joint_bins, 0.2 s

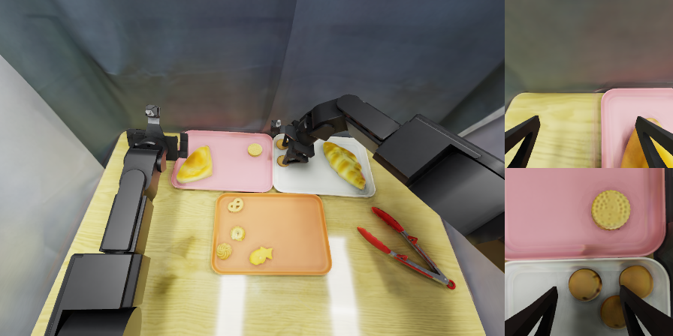R joints -45 17 52 -49 -18 60 35, 599 -89 47, 3 42 -91, 100 -7 0, 64. L joints 7 -8 0 86 0 0 -35, 614 262 109, 85 8 -52, 1 -99 -14, 99. Torso joints 34. Base. Camera 215 25 615, 50 -2 -86, 0 -100 2

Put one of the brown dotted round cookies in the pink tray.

128 128 128 128 131 126 126 164 128 128 128 128 128 128 128 252 128 128 128 128
